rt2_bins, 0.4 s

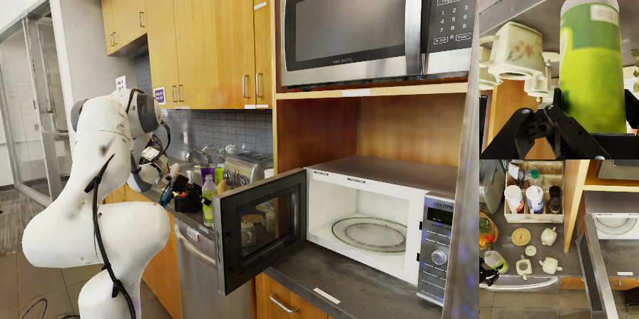R 587 328 106, 55 -65 -53, 76 65 0, 61. Camera -231 -559 504, 74 65 -19, 65 -76 -4

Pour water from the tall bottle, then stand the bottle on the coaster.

0 128 128 128 128 127 128 191
